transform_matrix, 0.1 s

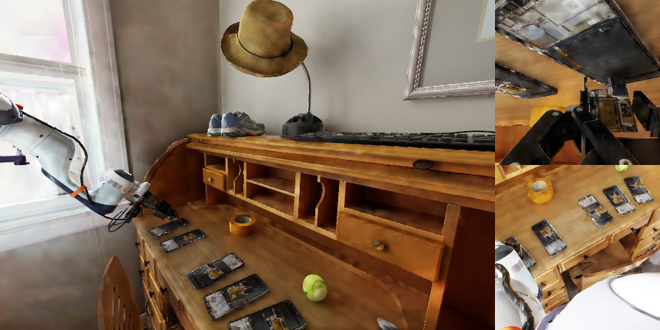R 725 175 221, 57 -52 -63, 66 75 -1, 45. Camera 232 -642 638, 78 60 -19, 61 -79 0
matrix: -0.483 0.662 0.573 0.725 0.412 0.749 -0.518 0.175 -0.773 -0.014 -0.635 0.221; gripper: 0.045

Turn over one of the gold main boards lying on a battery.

matrix: -0.468 0.672 0.574 0.729 0.421 0.741 -0.524 0.172 -0.777 -0.003 -0.629 0.227; gripper: 0.005
